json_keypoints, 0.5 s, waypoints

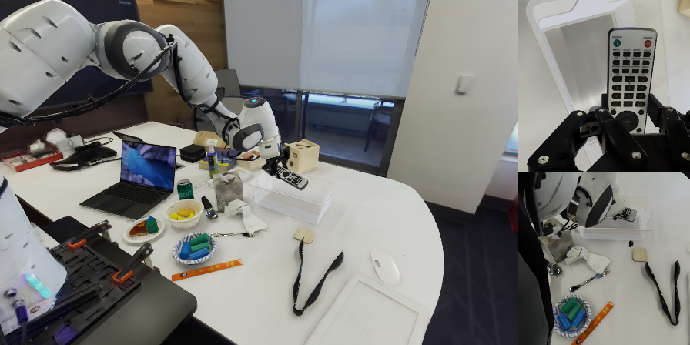R 776 -207 178, 45 -6 -89, 85 -28 44, 48. Camera -49 -614 642, 76 47 -45, 52 -85 -2
{"arm": {"points": [722.6, -199.6, 285.5, 747.1, -197.2, 163.2, 805.2, -216.6, 193.6]}}

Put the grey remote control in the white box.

{"arm": {"points": [776.0, -192.1, 158.7, 837.8, -191.7, 54.9, 860.1, -192.0, 71.9]}}
